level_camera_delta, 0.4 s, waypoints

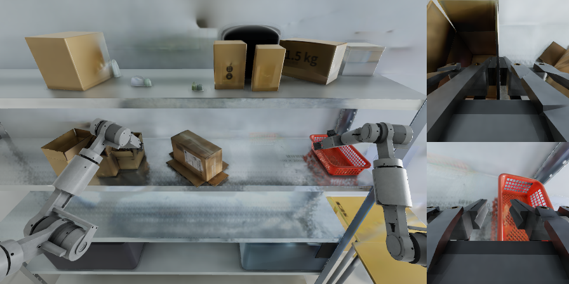R 502 532 767, 14 65 75, 98 -21 0, 40. L -362 568 794, 0 73 68, 100 0 1, 4. Base. Camera 652, 0 55 83, 100 0 0

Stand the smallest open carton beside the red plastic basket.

R501500500499501500501 L500481490500499500499 B500500500
